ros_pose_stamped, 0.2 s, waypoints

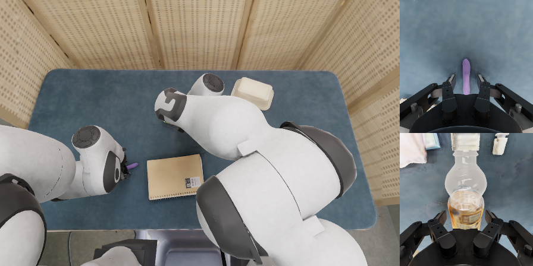R 559 69 32, 8 33 -94, -97 24 0, 82. L 345 280 21, 0 1 -100, 90 43 0, 46. Camera 157 -7 857, 38 0 -92, 4 -100 2
right_pose: {position: {x: 0.5591, y: 0.0687, z: 0.0319}, orientation: {x: -0.609, y: 0.774, z: 0.108, w: 0.136}}
right_gripper: {position: 0.0821}
left_pose: {position: {x: 0.3448, y: 0.2801, z: 0.0214}, orientation: {x: -0.533, y: -0.846, z: -0.001, w: 0.003}}
left_gripper: {position: 0.0461}

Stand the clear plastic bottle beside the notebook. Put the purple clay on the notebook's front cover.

right_pose: {position: {x: 0.5586, y: 0.0694, z: 0.0314}, orientation: {x: -0.610, y: 0.773, z: 0.106, w: 0.135}}
right_gripper: {position: 0.0420}
left_pose: {position: {x: 0.3445, y: 0.2806, z: 0.0205}, orientation: {x: -0.535, y: -0.845, z: 0.004, w: 0.007}}
left_gripper: {position: 0.0061}
